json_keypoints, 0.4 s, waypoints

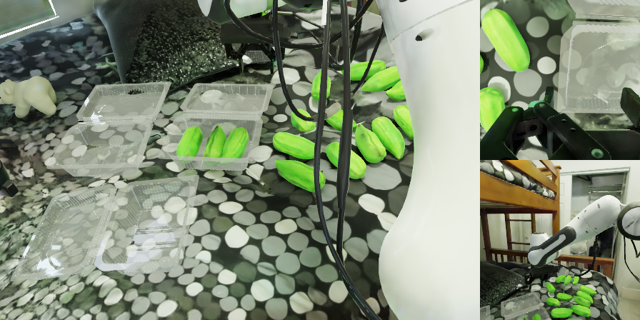R 696 316 147, 14 3 -99, 1 100 3, 70. Camera -250 176 724, 72 16 -67, 13 -99 -10
{"arm": {"points": [679.9, 312.4, 265.4, 695.9, 271.4, 145.0, 696.5, 361.6, 148.1]}}

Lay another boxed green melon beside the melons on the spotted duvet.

{"arm": {"points": [547.1, 386.4, 283.7, 545.4, 341.6, 163.7, 547.1, 431.1, 163.7]}}
